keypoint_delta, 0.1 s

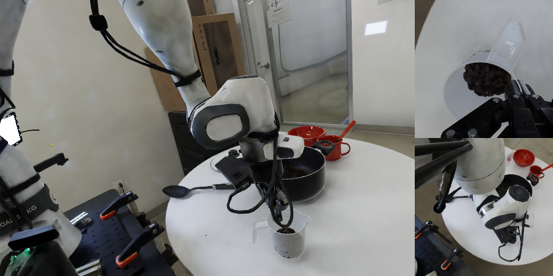R 82 380 417, 3 100 -8, -27 9 96, 4. Camera 474, -8 32 94, 97 24 0

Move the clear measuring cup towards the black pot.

R495491499497500503499500494
